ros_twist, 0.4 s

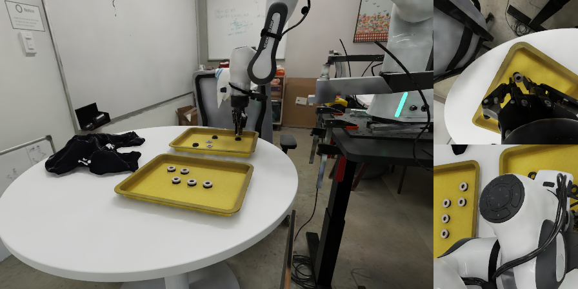R 525 -69 37, 0 0 -100, -46 89 0, 25. Camera 403 872 342, 21 -91 -36, -97 -22 -1

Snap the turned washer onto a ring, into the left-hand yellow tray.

twist: {linear: {x: 0.001, y: 0.000, z: -0.001}, angular: {x: 0.00, y: 0.00, z: 0.00}}
gripper: {position: 0.000}
